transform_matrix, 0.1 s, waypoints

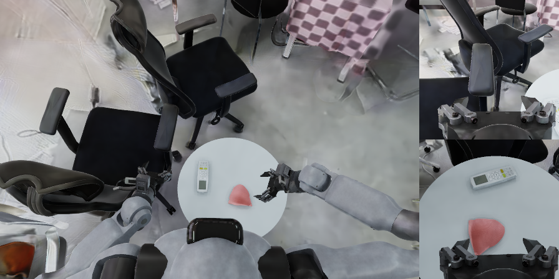R 332 -187 150, 18 48 -86, 94 -35 0, 90. L 415 217 172, 80 -10 -60, -15 -99 -4, 90. Camera -4 9 1279, 43 0 -90, 1 -100 0
right matrix: 0.301 0.936 0.182 0.332 0.806 -0.352 0.476 -0.187 0.510 0.003 -0.860 0.150; gripper: 0.090
left matrix: 0.585 -0.150 0.797 0.415 -0.118 -0.988 -0.099 0.217 0.803 -0.036 -0.595 0.172; gripper: 0.090

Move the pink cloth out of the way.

right matrix: 0.236 0.959 0.157 0.328 0.836 -0.283 0.469 -0.185 0.494 0.021 -0.869 0.146; gripper: 0.050
